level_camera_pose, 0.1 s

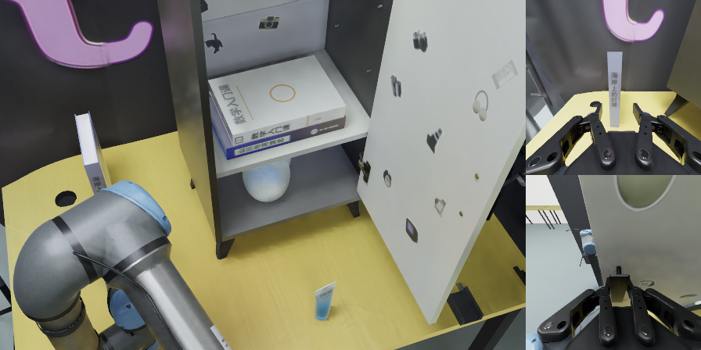R 370 750 608, -77 57 -28, -34 0 94, 33. L -356 1156 829, -34 21 92, 94 -1 35, 62. Camera 1307, 0 77 63, 100 0 0
R592688402423557472466500594033 L411789457466521592594499535062

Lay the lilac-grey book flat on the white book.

R592688402423557472465500594000 L409788460467521592594500534062
